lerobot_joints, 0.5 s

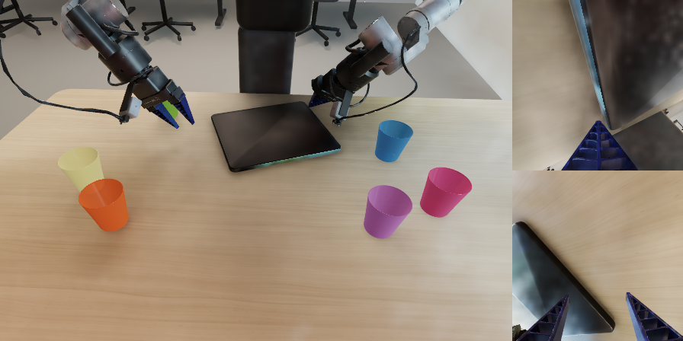R joints -23 -58 26 -93 -89 70 -52, 322 -220 59, 6 50 -86, -38 -79 -49, 61. L joints -22 59 -52 -109 87 65 49, 130 126 15, -34 -50 -80, 19 -87 46, 0. Camera 979 -6 497, -74 -3 -67, -5 100 1
{"right_j1.pos": -23.1, "right_j2.pos": -58.4, "right_j3.pos": 25.7, "right_j4.pos": -93.1, "right_j5.pos": -89.0, "right_j6.pos": 70.1, "right_j7.pos": -52.0, "right_grip.pos": 59, "left_j1.pos": -22.0, "left_j2.pos": 58.8, "left_j3.pos": -52.0, "left_j4.pos": -108.5, "left_j5.pos": 86.9, "left_j6.pos": 64.5, "left_j7.pos": 49.2, "left_grip.pos": 0}

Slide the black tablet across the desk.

{"right_j1.pos": -23.1, "right_j2.pos": -58.4, "right_j3.pos": 25.7, "right_j4.pos": -93.1, "right_j5.pos": -89.0, "right_j6.pos": 70.1, "right_j7.pos": -52.0, "right_grip.pos": 58, "left_j1.pos": -24.3, "left_j2.pos": 48.6, "left_j3.pos": -56.4, "left_j4.pos": -111.5, "left_j5.pos": 75.9, "left_j6.pos": 60.0, "left_j7.pos": 50.7, "left_grip.pos": 0}
